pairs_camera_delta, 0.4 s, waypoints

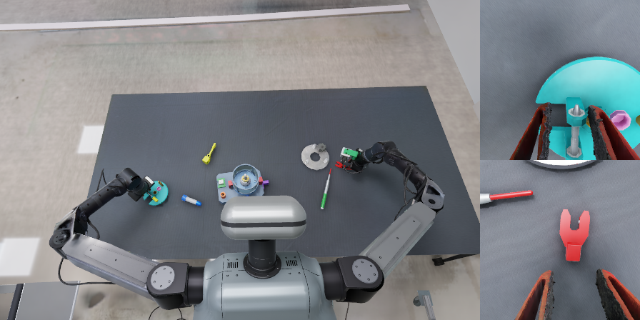R 517 24 1234, -21 29 93, 45 -82 36, 28. L -426 148 1178, -8 32 94, 64 -71 30, 27. Camera 1189, -2 -40 -92

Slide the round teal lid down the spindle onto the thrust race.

R: position x=-4 y=+0 z=+0 rotation rx=+0.1 ry=-0.4 rz=-0.2 grip=-1 | L: position x=+2 y=+2 z=+12 rotation rx=+0.1 ry=+0.3 rz=+0.3 grip=+1
